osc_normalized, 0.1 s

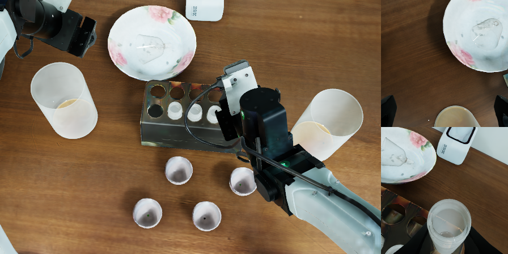R 372 -107 152, 85 18 -49, 33 -92 23, 28. L 467 201 191, 45 -21 -87, -43 -90 0, 87. Camera 4 3 856, 38 -4 -92, 1 -100 4

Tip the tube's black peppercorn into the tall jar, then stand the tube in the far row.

[0.011, -0.011, -0.008, 0.052, 0.017, -0.001, 0.53, 0.000, 0.000, 0.000, 0.000, 0.000, 0.000, -0.78]
